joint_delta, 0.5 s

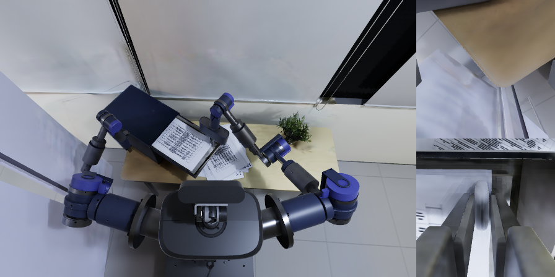R joints 151 -98 -115 -73 26 126 87, 418 -15 254, 3 4 -100, -57 -82 -5, 10. L joints 62 65 -79 -110 -38 129 3, 419 475 212, 1 1 -100, -68 -73 -1, 90. Camera -157 3 1420, 45 0 -89, 0 -100 -1

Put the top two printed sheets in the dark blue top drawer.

R494500494507499492496512 L497499500501499502500500
